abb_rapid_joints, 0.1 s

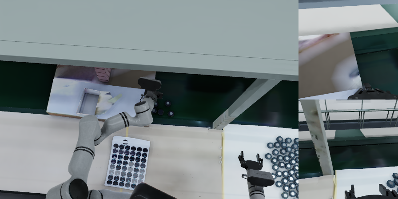R joints -3 120 -61 -96 -126 -62 128, 421 -329 118, 79 21 -58, 26 -97 1, 64. L joints -55 -103 124 55 152 57 -242, 541 179 64, 56 7 -83, 16 -99 3, 0. Camera 112 18 1459, 26 12 -96, 41 -91 0
T_ROB_R: MoveAbsJ [-2.7,119.8,-60.9,-95.8,-126.3,-62.4,128.4], vmax, fine, tool0;
T_ROB_R: g_MoveTo 64.2;
T_ROB_L: MoveAbsJ [-55.5,-102.8,124.3,55.3,151.9,57.2,-241.7], vmax, fine, tool0;
T_ROB_L: g_MoveTo 0.0;

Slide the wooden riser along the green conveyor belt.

T_ROB_L: MoveAbsJ [-53.8,-101.4,124.3,56.7,151.8,59.3,-242.0], vmax, fine, tool0;
